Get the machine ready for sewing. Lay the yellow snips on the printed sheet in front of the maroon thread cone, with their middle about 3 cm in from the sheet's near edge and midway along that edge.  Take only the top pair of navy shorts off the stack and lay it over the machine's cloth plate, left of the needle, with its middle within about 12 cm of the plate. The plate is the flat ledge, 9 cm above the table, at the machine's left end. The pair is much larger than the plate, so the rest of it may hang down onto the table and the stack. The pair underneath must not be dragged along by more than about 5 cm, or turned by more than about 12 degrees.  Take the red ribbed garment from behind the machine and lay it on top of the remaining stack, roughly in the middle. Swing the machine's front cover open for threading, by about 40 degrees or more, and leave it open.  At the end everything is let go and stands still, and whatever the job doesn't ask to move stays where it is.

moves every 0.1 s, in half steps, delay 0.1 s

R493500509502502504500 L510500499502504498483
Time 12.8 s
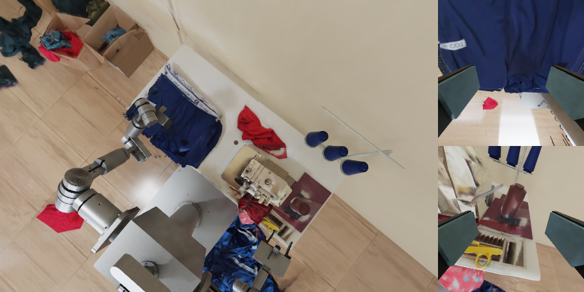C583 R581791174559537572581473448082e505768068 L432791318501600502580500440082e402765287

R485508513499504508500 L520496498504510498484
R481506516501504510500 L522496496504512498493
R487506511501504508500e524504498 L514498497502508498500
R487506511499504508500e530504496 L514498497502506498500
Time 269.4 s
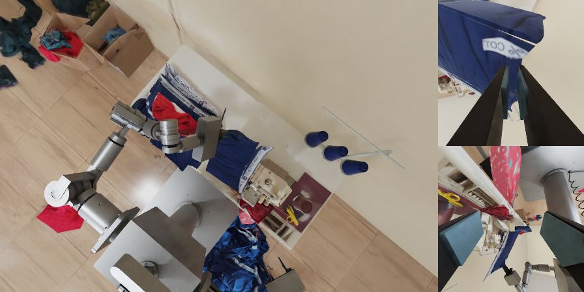C583 R567796143466567566411500455069e564718047 L511730289558576528520453586009e431717296

L507496491504502504492
L509496493504502502492
L509496493506502502492
L507498493
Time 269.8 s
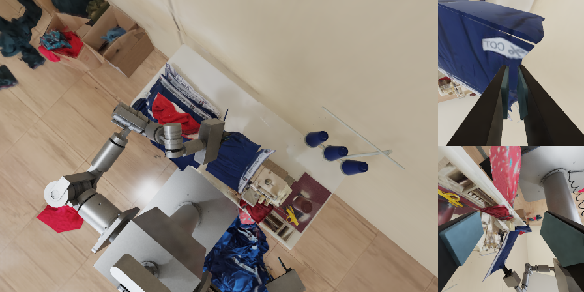C583 R567796143466567566411500455069e564718047 L513730288557576530522450584009e433715294

L507496493504502502492
L506498495
L506498495502502502492
L504498494504502502492
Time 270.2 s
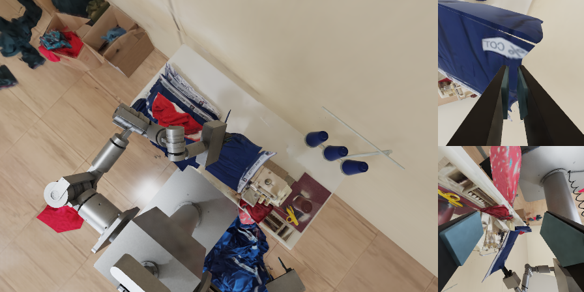C583 R567796143466567566411500455069e564718047 L514729287556577531523449583009e435713293

L504498496
L504498496
L502498496
L502498498502502502492
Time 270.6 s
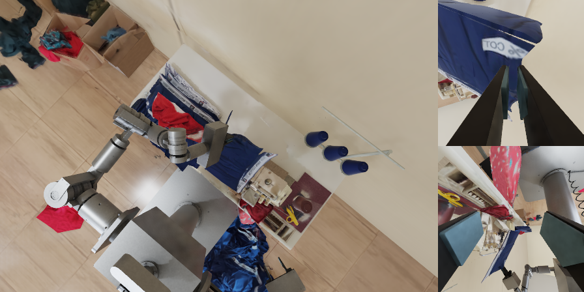C583 R567796143466567566411500455069e564718047 L515729286556577532524448582009e436712292

L502498498
L502498496
L502500496502500500492
L504500496504500502492
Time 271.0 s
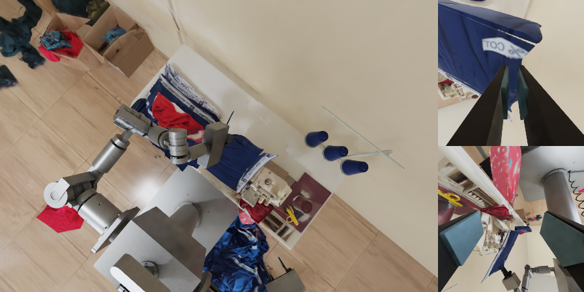C583 R567796143466567566411500455069e564718047 L515728285556577532525448581009e436712291

L504498496
L504498496
L502498496502502500492
L502498496
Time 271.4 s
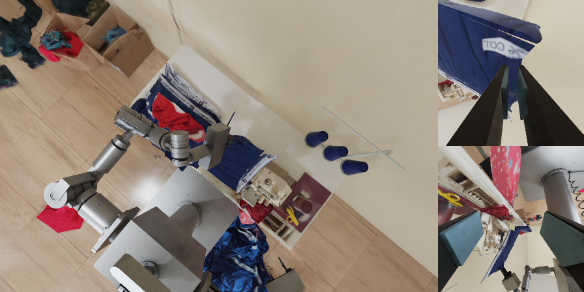C583 R567796143466567566411500455069e564718047 L516728285555577533526447581009e437711290

hold
hold
hold
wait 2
L506510504502500502492
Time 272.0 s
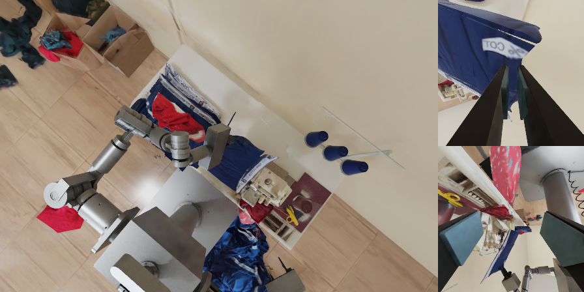C583 R567796143466567566411500455069e564718047 L516728284555577533526446580009e437711290

L509518509
L509522509
L509524511
L509526511500498502492
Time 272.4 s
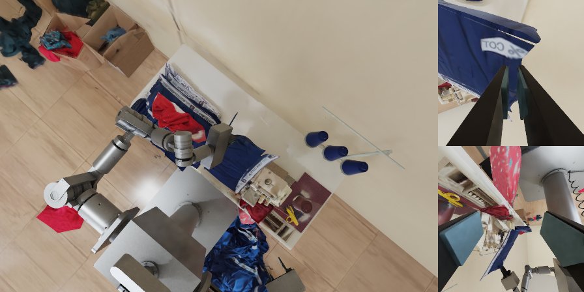C583 R567796143466567566411500455069e564718047 L518731285554577534527446579009e437712290

L507520509
L511518507
L515522509
L515524509
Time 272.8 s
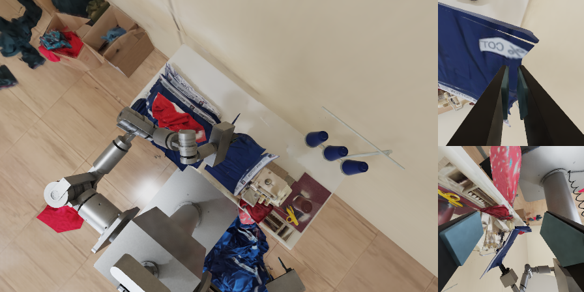C583 R567796143466567566411500455069e564718047 L521736288554577535526446580009e438715290

L512520505
L514518503
L518518503
L520520502498500502492
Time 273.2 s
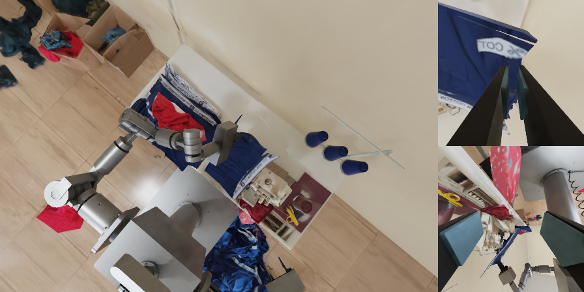C583 R567796143466567566411500455069e564718047 L524740289554577535526446580009e438717289

L516516501
L516516501
L518520503
L518522503e500502500
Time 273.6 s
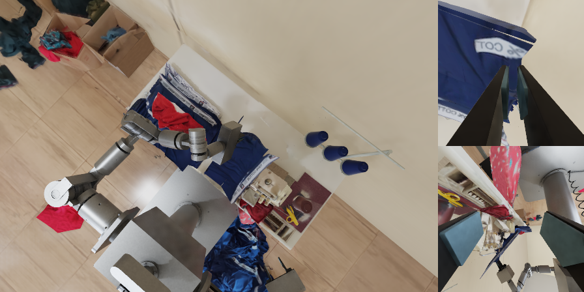C583 R567796143466567566411500455069e564718047 L528744290553578534527447580009e439718287

L516518503498502500492e500498502
L514516505
L514522505
L514524505
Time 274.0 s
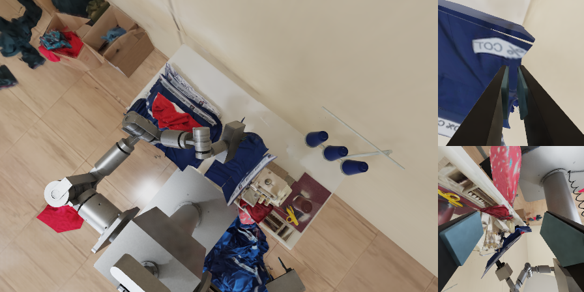C583 R567796143466567566411500455069e564718047 L531748291554578533527447580009e440719287

L513524507
L510516505
L506518504
L507520507498500498492
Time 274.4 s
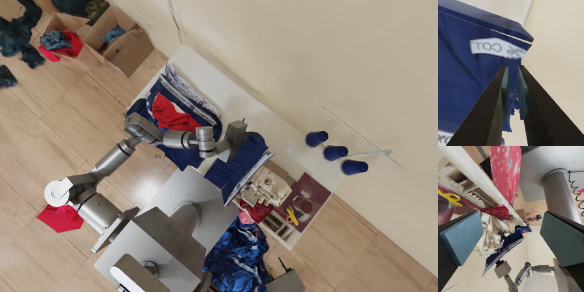C583 R567796143466567566411500455069e564718047 L534752292554578533527447580009e440721286

L507520507
L505520506
L505518506
L506516504
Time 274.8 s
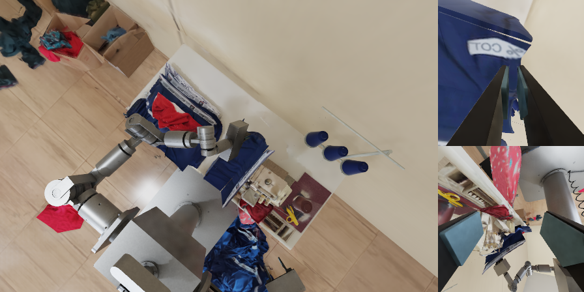C583 R567796143466567566411500455069e564718047 L535755293554578532527448581009e440723285

L506512502
L504510502
L504510502
L504510504
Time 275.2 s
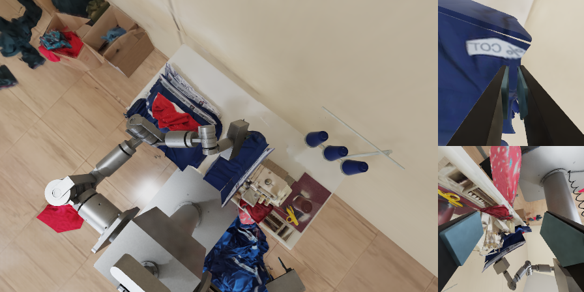C583 R567796143466567566411500455069e564718047 L536758294554578532527448581009e440724285

L504510504
L504508502
L502508502
L502508502
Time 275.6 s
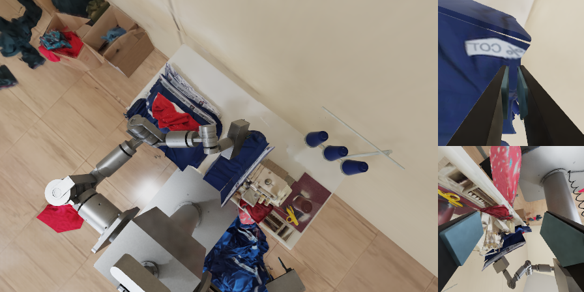C583 R567796143466567566411500455069e564718047 L537760295554578532527448581009e440725285

L502506502
L502506500
L502506500
L502506500
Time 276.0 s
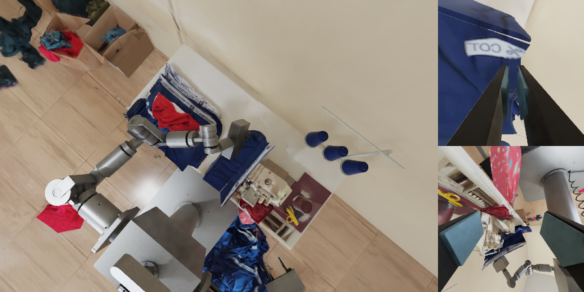C583 R567796143466567566411500455069e564718047 L537761295554578532527448581009e440725284

L502504502
L502504502
L502504502
L502506500
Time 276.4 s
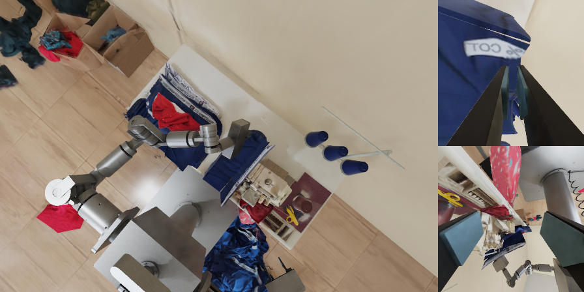C583 R567796143466567566411500455069e564718047 L538762296554578532527448581009e440726284

L502504500
L502504500
L502504502
L502506502498500500492
